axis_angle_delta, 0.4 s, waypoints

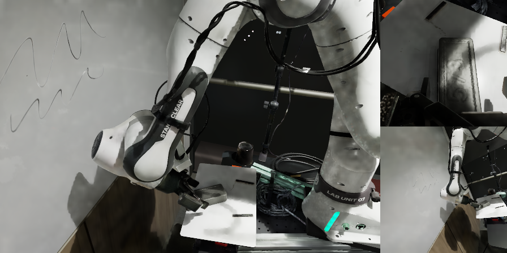R 354 63 88, -65 -37 -67, -55 84 6, 88. Camera 228 593 683, 25 -80 -55, -96 -29 0

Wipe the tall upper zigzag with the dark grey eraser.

position: 0.5 -0.7 -1.2; rotation: -0.51 -0.86 0.09 2.4
